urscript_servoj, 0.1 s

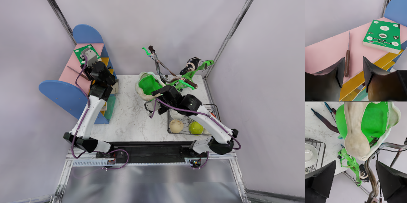R joints 53 82 103 -65 14 -72, 268 -69 360, 61 43 -66, 59 30 75, 82. L joints -20 83 99 -4 -76 11, 364 354 491, 56 83 4, 83 -56 0, 36. Camera -137 -7 960, 52 0 -85, -1 -100 0
servoj([0.9167, 1.4295, 1.8035, -1.1330, 0.2466, -1.2559]) # right
rq_move(2) # right
servoj([-0.3442, 1.4475, 1.7240, -0.0643, -1.3183, 0.1911]) # left
rq_move(145) # left

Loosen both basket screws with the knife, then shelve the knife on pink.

servoj([0.9185, 1.4262, 1.8037, -1.1355, 0.2450, -1.2519]) # right
rq_move(0) # right
servoj([-0.3801, 1.4594, 1.7412, -0.0719, -1.3539, 0.2362]) # left
rq_move(144) # left
